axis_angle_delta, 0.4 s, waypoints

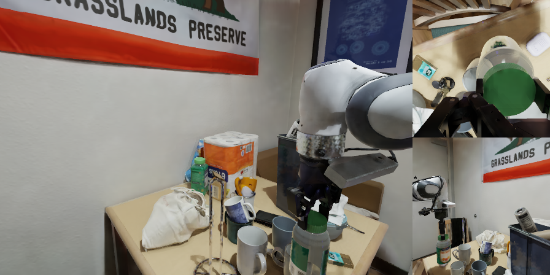R 436 123 244, -1 -10 -100, 31 94 -9, 60. Camera 268 577 526, 77 -61 -20, -62 -78 1

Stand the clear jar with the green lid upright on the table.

position: 0.3 0.6 -5.7; rotation: 0.74 -0.55 -0.38 1.3; gripper: 2.0
